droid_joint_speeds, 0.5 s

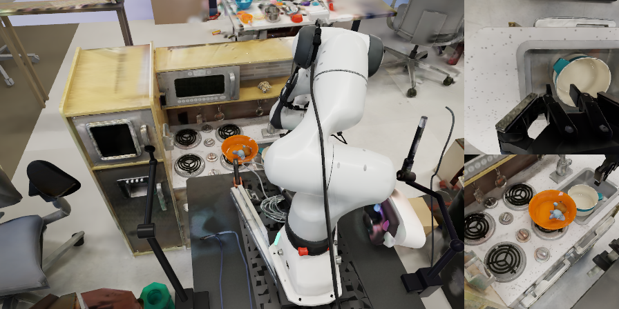R joints -19 60 4 -108 -3 172 -19, 563 -128 115, 7 5 -100, -7 100 5, 36. Camera -404 236 1169, 67 -7 -74, -10 -99 0

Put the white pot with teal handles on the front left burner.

[0.00, 0.00, 0.00, 0.00, 0.01, 0.00, -0.01, 0.59]
